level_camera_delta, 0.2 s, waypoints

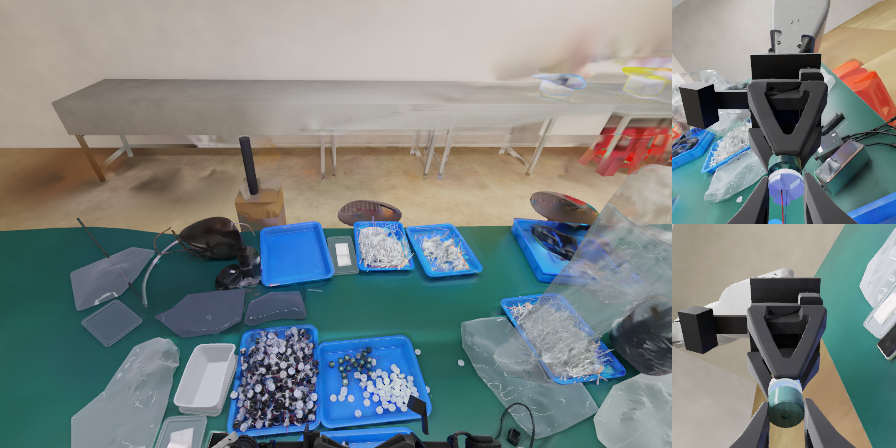R 79 686 163, -100 -1 0, 0 87 49, 18. L 41 685 162, 100 -1 0, 1 50 -87, 18. Base. Camera 991, 1 62 78, 100 -1 0

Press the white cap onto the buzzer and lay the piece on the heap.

R500500500500500500495 L505499500501501501495 B500500500
